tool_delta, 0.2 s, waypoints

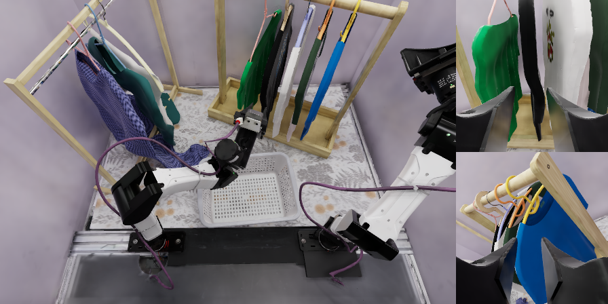R 406 379 477, 0 -7 100, 76 65 5, 30. L 81 597 517, 35 -36 86, 93 5 -36, 40. Camera 943, -2 86 52, 100 2 0

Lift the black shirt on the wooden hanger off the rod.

R500500500500500500501 L497498535497500498501
